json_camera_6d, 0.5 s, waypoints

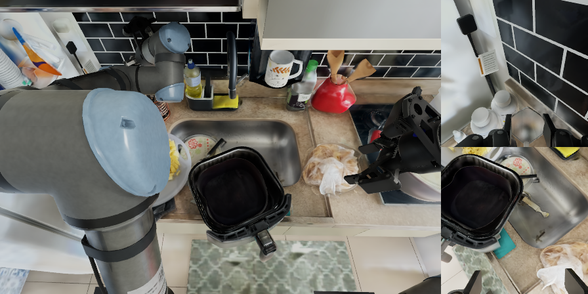R 292 39 496, -35 25 90, 60 -68 42, 87. L -306 -299 805, -63 -8 77, 66 -56 49, 37. Camera 756, -1 -53 -84
{"right": {"position": [0.292, 0.039, 0.496], "rotation": [-0.720, -0.688, -0.090, 0.598, -0.682, 0.422], "gripper": 0.087}, "left": {"position": [-0.306, -0.299, 0.805], "rotation": [-0.397, -0.821, -0.409, 0.665, -0.565, 0.489], "gripper": 0.037}}

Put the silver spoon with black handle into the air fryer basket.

{"right": {"position": [0.292, 0.039, 0.496], "rotation": [-0.721, -0.688, -0.090, 0.598, -0.682, 0.421], "gripper": 0.088}, "left": {"position": [-0.294, -0.298, 0.765], "rotation": [-0.344, -0.765, -0.544, 0.659, -0.610, 0.441], "gripper": 0.000}}
